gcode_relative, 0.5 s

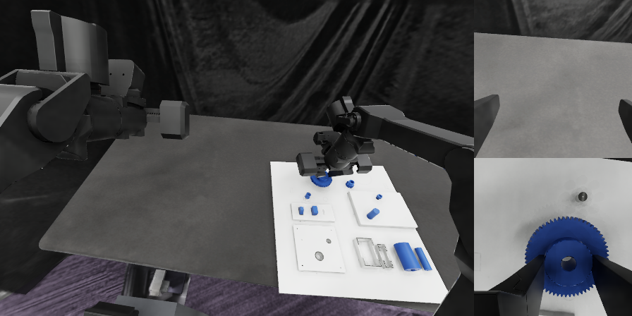R 413 -177 64, 17 3 -98, 16 -99 -1, 29. L 352 241 290, 79 -2 -62, -1 -100 2, 86. Camera 43 40 553, 64 7 -77, 10 -99 0

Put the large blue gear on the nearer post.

T1 G91 G1 X7.8 Y0.9 Z-8.4 A0.0 B0.0 C0.0 S0.0
